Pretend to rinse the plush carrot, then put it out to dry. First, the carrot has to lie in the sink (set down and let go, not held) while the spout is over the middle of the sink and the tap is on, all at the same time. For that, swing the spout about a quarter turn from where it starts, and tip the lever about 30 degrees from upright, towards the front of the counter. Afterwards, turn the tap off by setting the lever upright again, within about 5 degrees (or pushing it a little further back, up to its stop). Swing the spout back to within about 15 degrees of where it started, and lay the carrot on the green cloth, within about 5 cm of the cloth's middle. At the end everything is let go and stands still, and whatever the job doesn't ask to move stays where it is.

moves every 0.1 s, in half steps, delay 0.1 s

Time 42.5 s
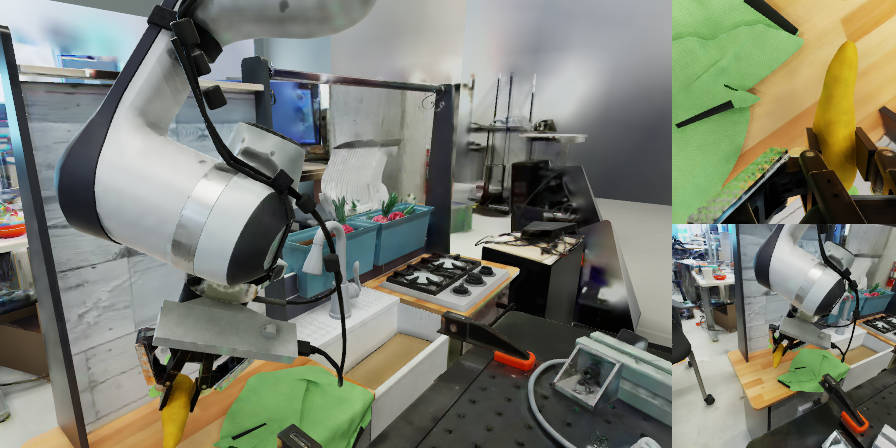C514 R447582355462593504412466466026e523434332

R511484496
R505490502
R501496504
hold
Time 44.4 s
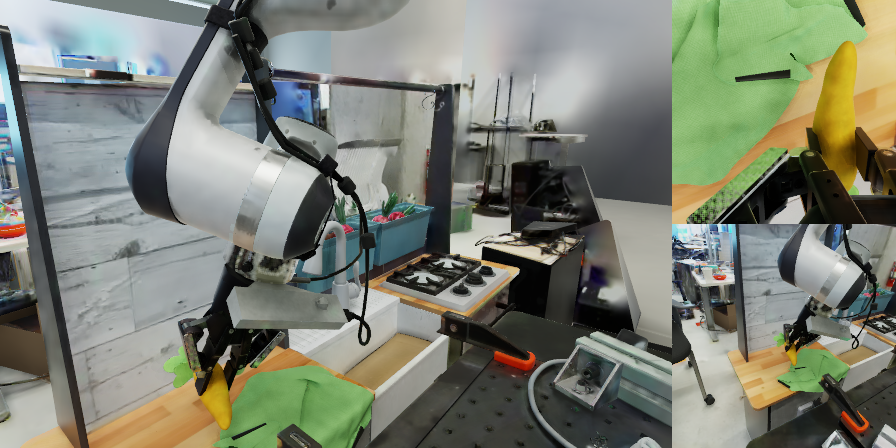C514 R457581364463593498426470440026e531431336

R575484546512444493490
R575484544514444491490
R575484546514442491490
R577486545514442491490
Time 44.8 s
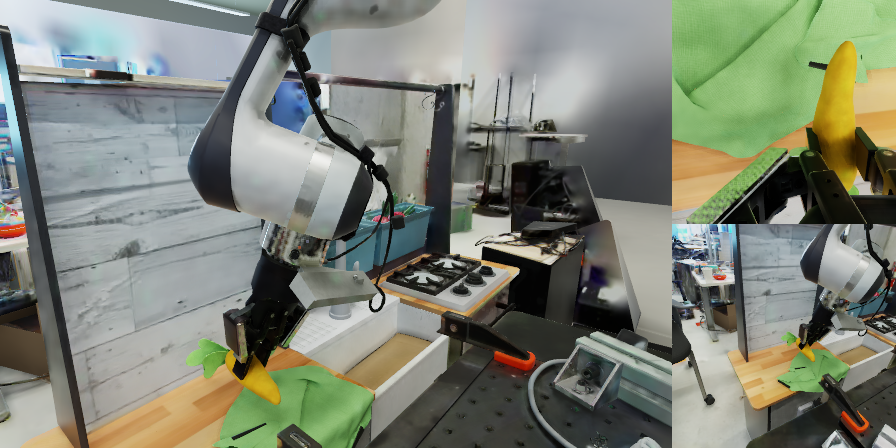C514 R467581372466594494444475421026e537428339

R576486548512442493490
R577486550512444493490
R576486553512444493490
R574488555512444493490
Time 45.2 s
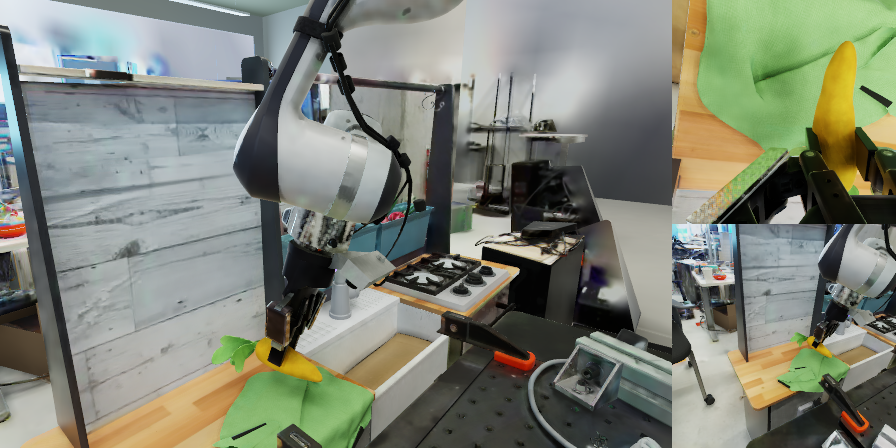C514 R477580380470595490468481407026e542427341

R569488557512444493490
R569492564512444493490
R569494570514444492490
R569496574514444492490
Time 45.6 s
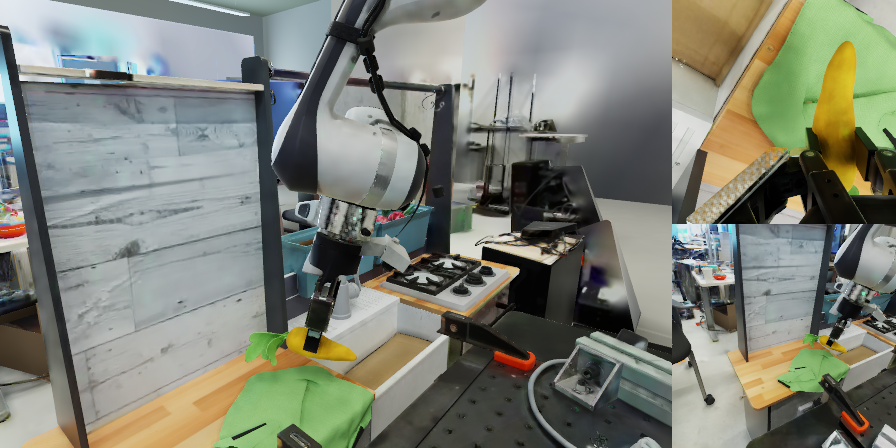C514 R487580386475596488491485401026e546426343

R568500577512446493490
R551502560509458495490
R549506562509460495490
R549514567511458494490
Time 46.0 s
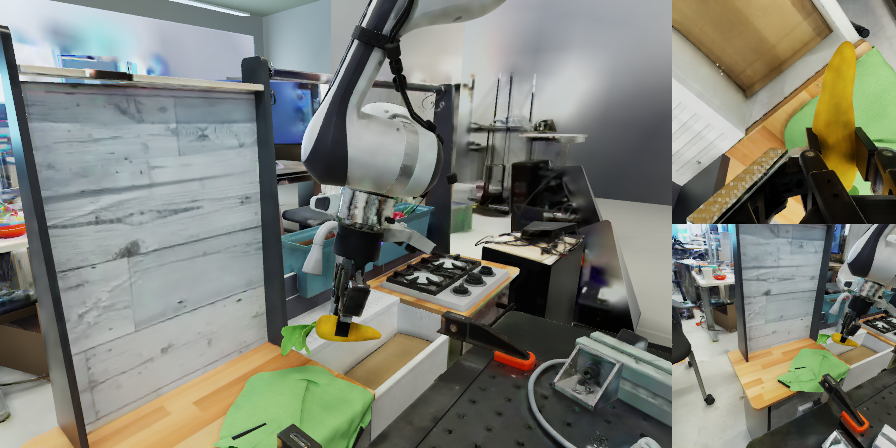C514 R498579397480597487518491402026e551426345

R542516561511464494490
R547518568511462494490
R551520573511458494490
R545518566509462495490
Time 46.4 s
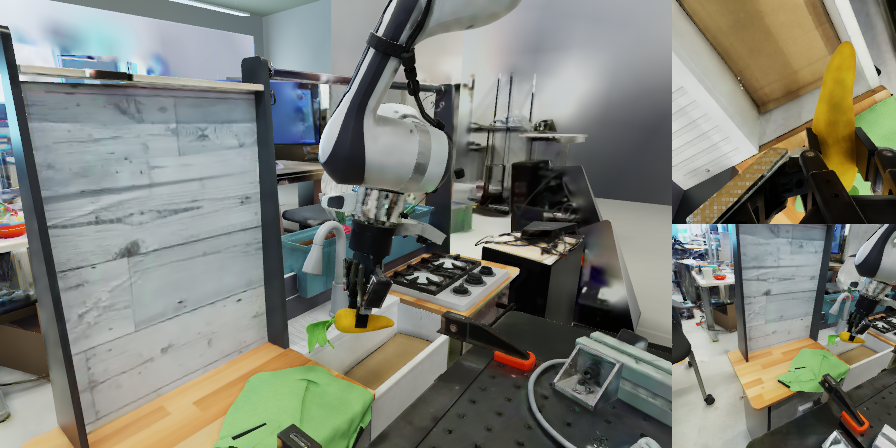C514 R506580405484598488536494407026e554428347

R549518571509462495490
R553518576509458495490
R545518568509464495490
R549522571511462494490
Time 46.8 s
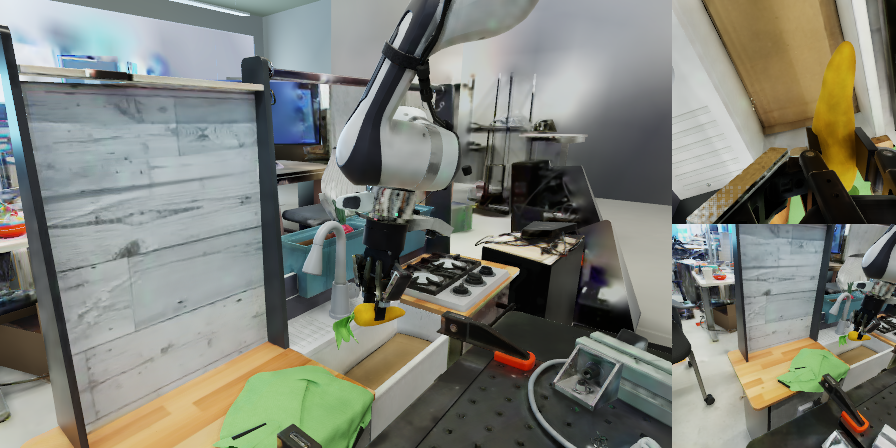C514 R514581414488599488553497415026e557431350

R550526575511458494490
R538524560509466495490
R533538558507470495490
R530552557507472495490
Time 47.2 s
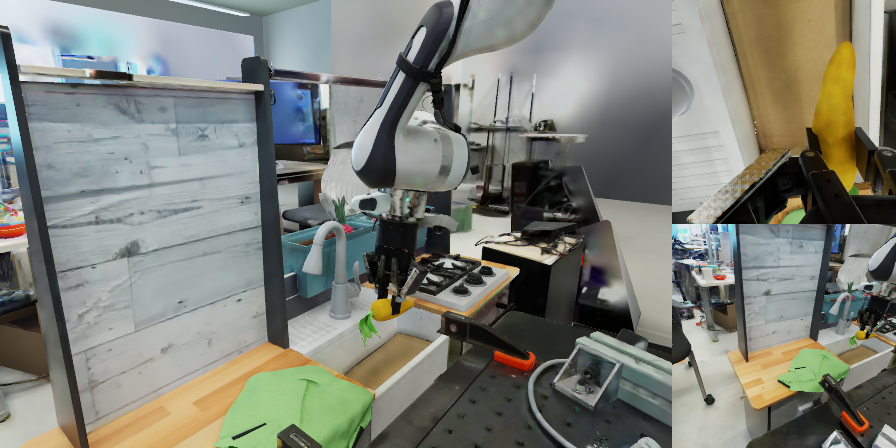C514 R521583422490599490567499425026e560436352

R519576550507476495490
R513596544507482495490
R504582533505488496490
R495588527505492496490
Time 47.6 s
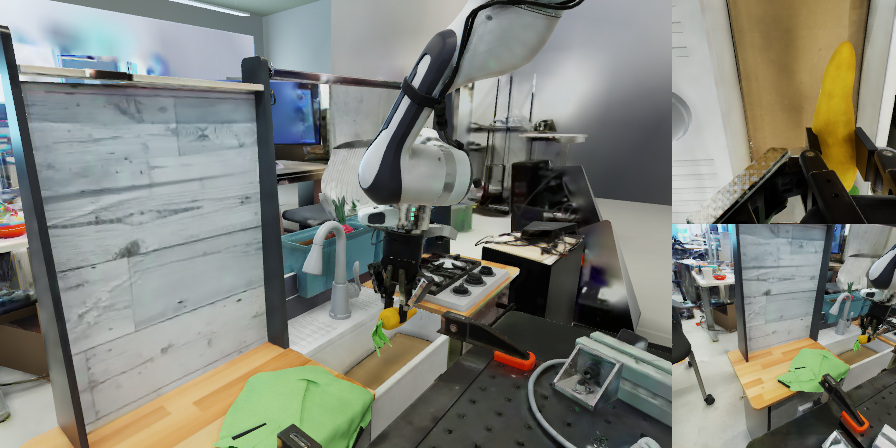C514 R525589427492599490573500432026e561442355

R492588529507494495490
R491572527507494495490
R490572525507494495490
R490566525509494495490
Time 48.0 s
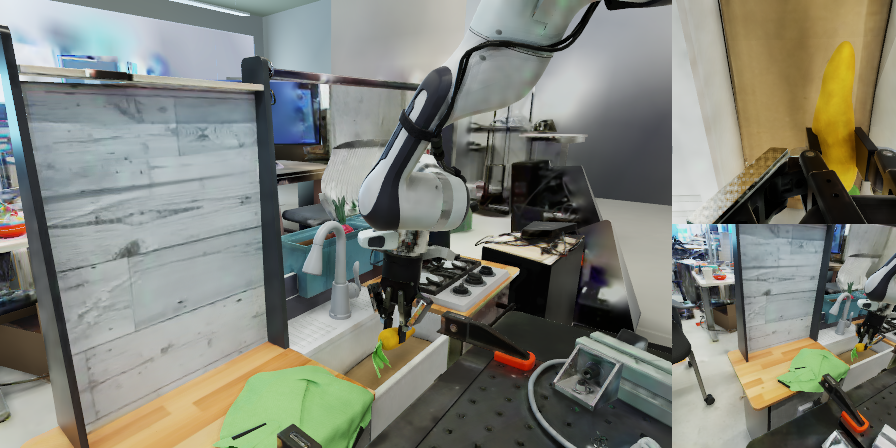C514 R525602428491599489574499433026e561454357

R492562524509494495490
R493550522509496495490
R493544522509496495490
R495538521509496495490
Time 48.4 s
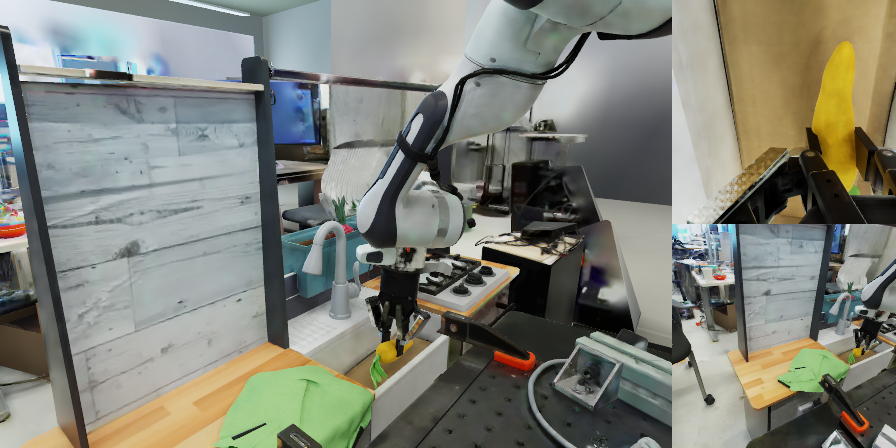C514 R524609428491599489574499433026e560461358

R495536521509494495490
R496534519509494495490
R496534517508494493490
R495532515508496493490
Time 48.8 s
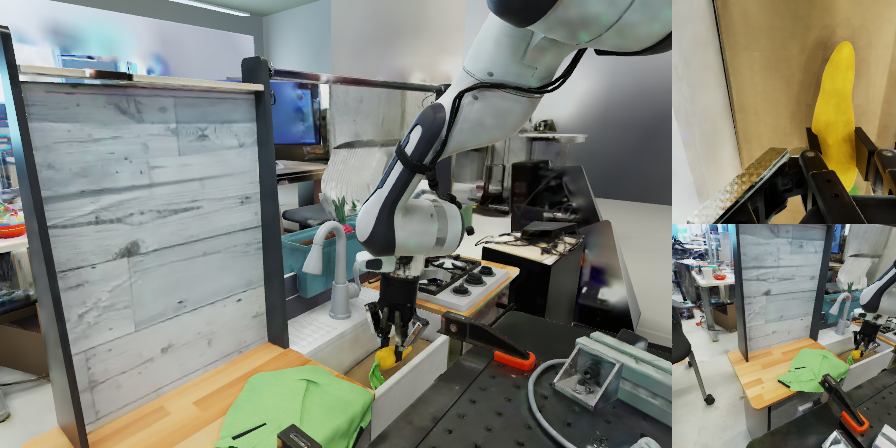C514 R524612429491599489574500433025e560465358

R495530515508496493490
R497524514506496493490
R497518514506496493490
R499514513506496493490
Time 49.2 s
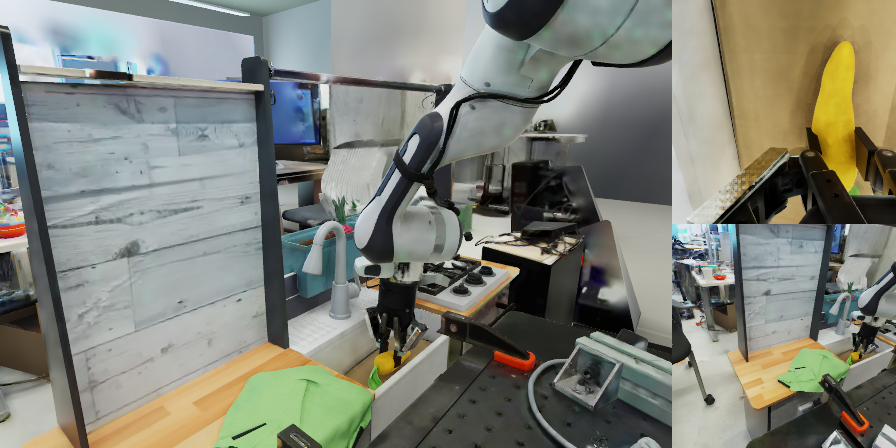C514 R523615429491599490574500433025e559467358

R500512511506496493490
R499510509506496493490
R499510509506496493490
R498510507506496493490
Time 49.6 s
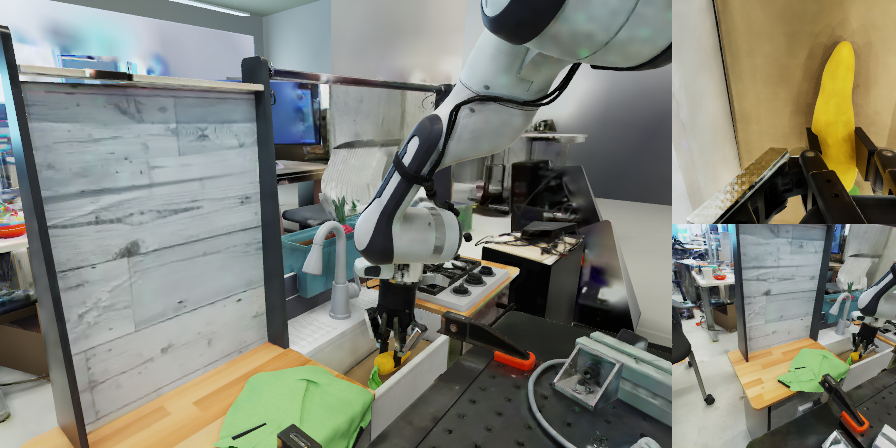C514 R523615430491599490575500433025e559468358

R498508505505498496490
R498504505
R500504504
hold
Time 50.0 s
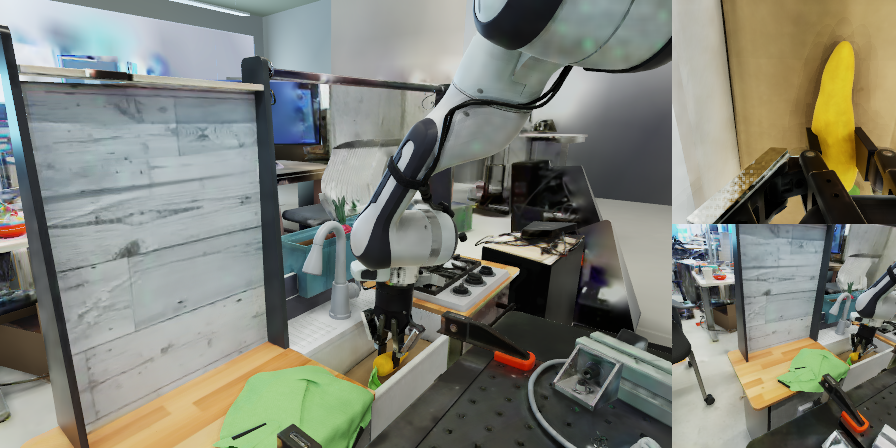C514 R523616431494600492576499436025e557469358

hold
hold
hold
hold
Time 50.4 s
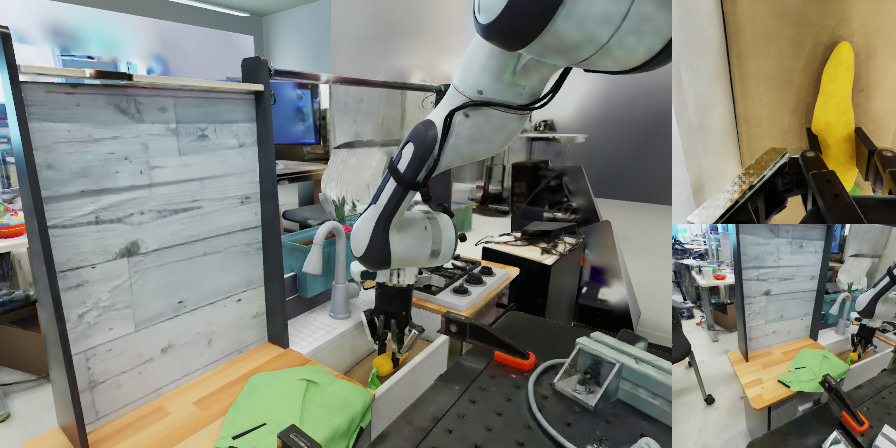C514 R523616431494600493576500435025e557469358

R502498499500500500527
R502498499500500500527
R502498499500500500527
R501496497498500501519
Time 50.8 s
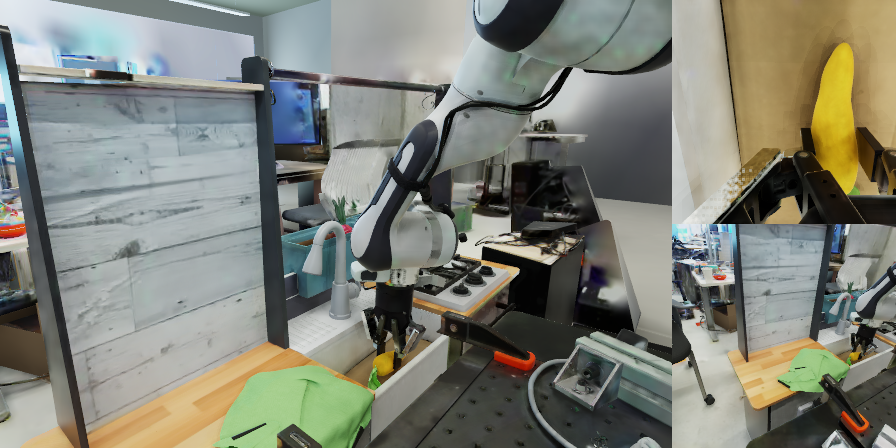C514 R523617431494600493576500435037e557469358

R499452498498500501510
R497408499
R499366496
R501334485
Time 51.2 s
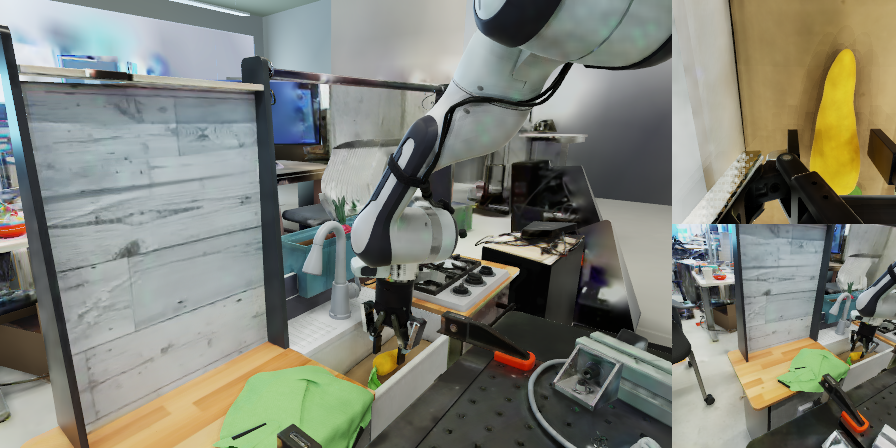C514 R523613434494600495576501435051e557466358

R504320471494500500500
R506362459492500501500
R507366452490500502500
R506410448490500502500
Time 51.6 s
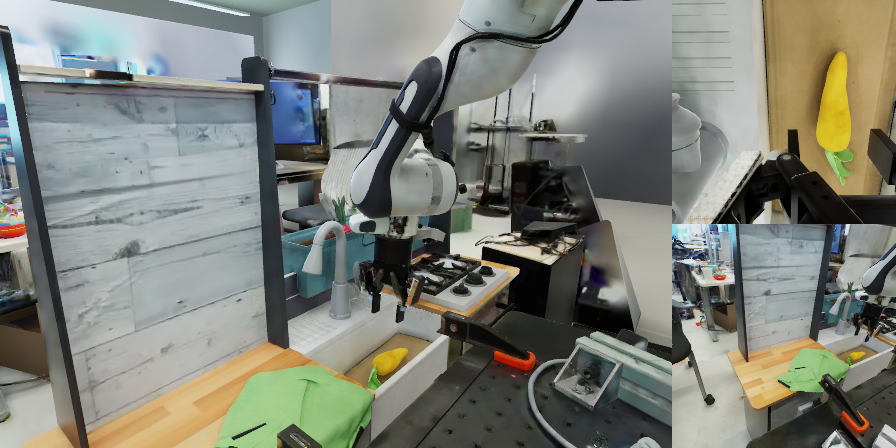C514 R523592437495600497576502435051e558451356

R503442452490500502500
R502466454490500502500
R500480460491500504500
R497484465493500503500
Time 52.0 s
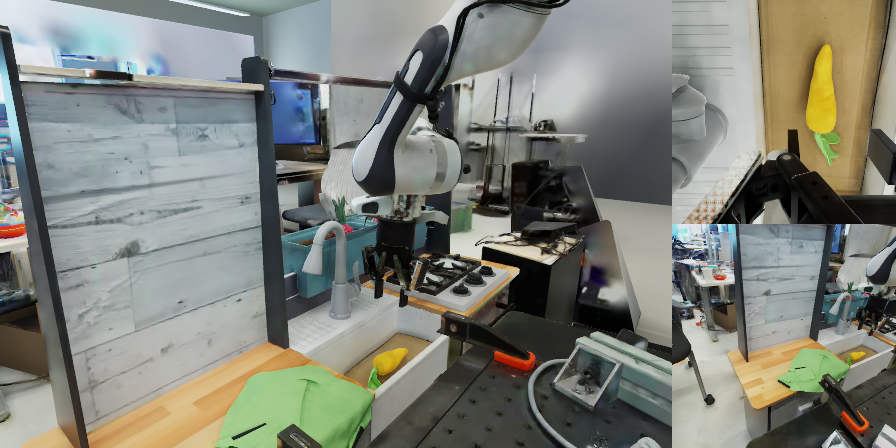C514 R524585435495600496576501435051e559443355

R497482469493500503500
R497480475494500502500
R498482484
R499488492
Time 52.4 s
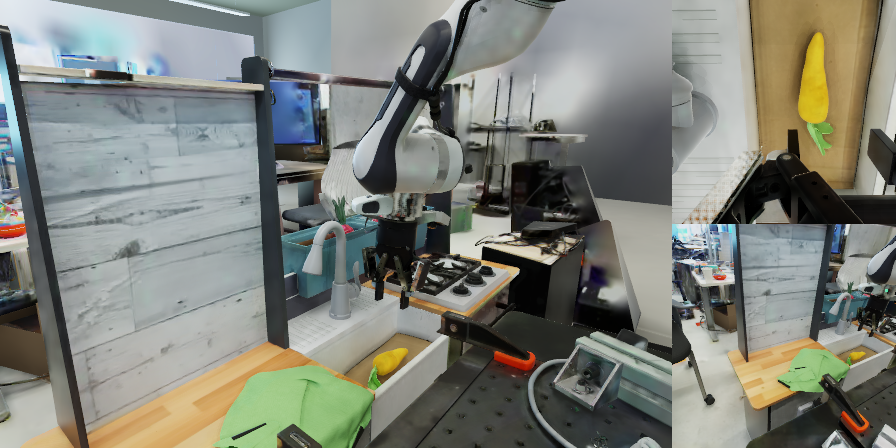C514 R523584432495600493576500435051e560441354

R499494496
hold
R499506503
R500506504
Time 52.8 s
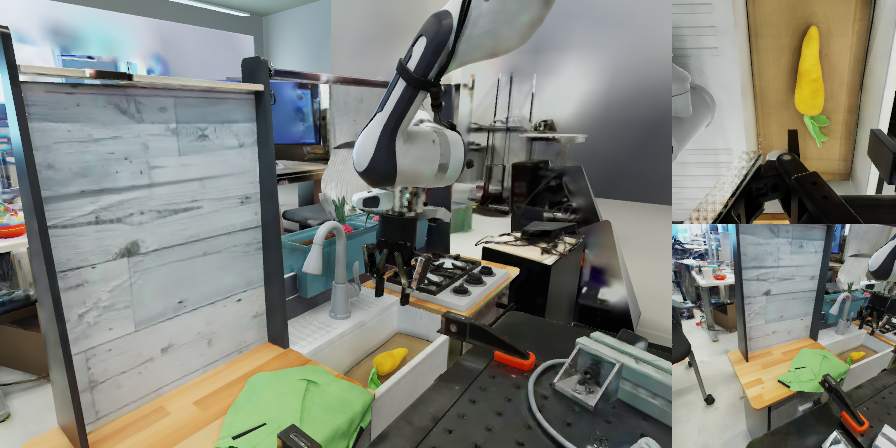C514 R523582430494600493576499434051e560439353

R500506504
R500506504
R498506505
R500506504
R500506506
R500506506
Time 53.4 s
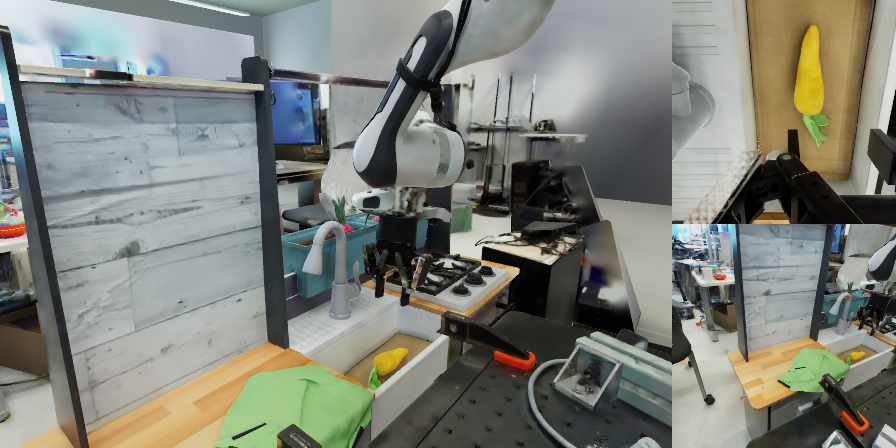C514 R523582430494600492576499435051e560439353

R478462510503504507460
R458420514504508516460
R440380516507510523460
R435352516509510524461
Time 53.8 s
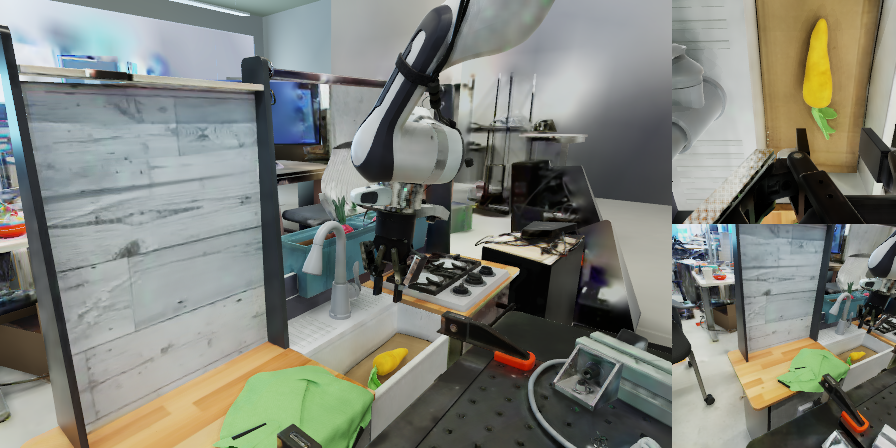C514 R519578432490599493574503433035e561437353

R441340508509510524470
R445340495507510523478
R440358495506510521487
R435374497505510519500
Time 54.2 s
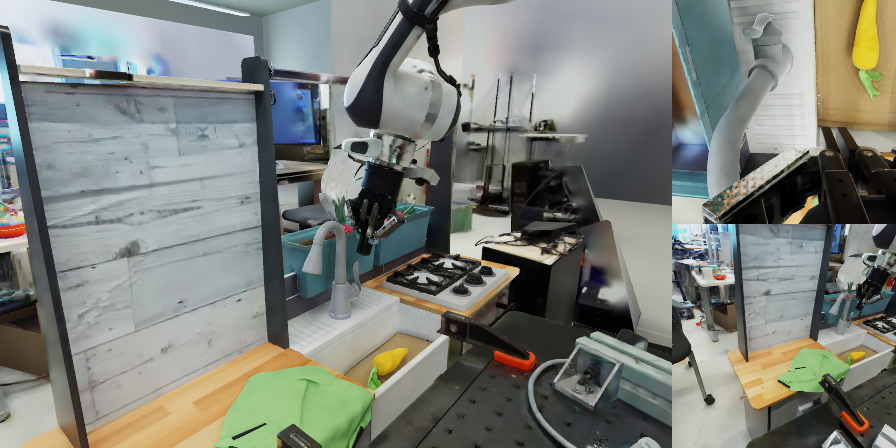C514 R508557437475597499569517429002e564427349

R429410504504508516500
R423440510503506514500
R423462517502506512500
R419486529502508510500
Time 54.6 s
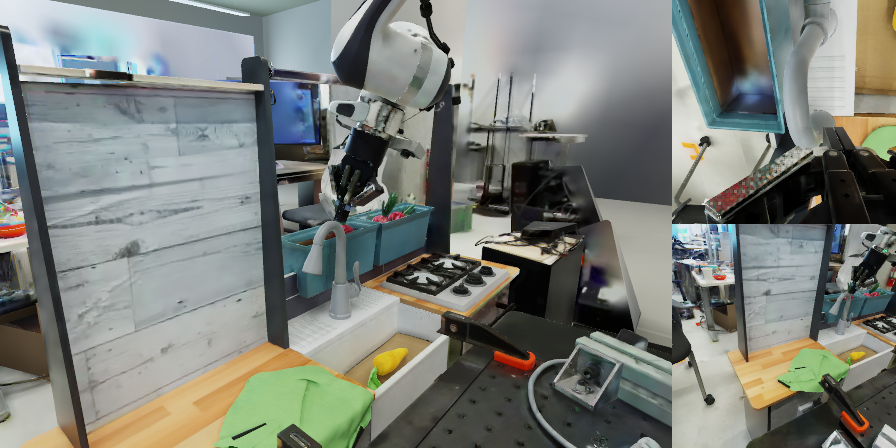C514 R497542438466594502565525429000e564422346

R413502542502510510500
R429512538501510508500
R444540532500510506500
R462562529501508504500
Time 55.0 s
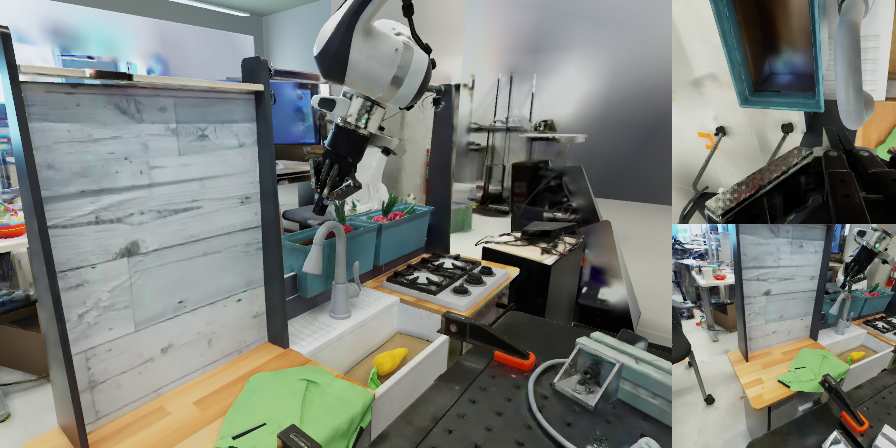C514 R486541441461592503563529428000e562425347

R480564520501510502500
R492560512501510502500
R506538500501512502500
R517518489501512504500
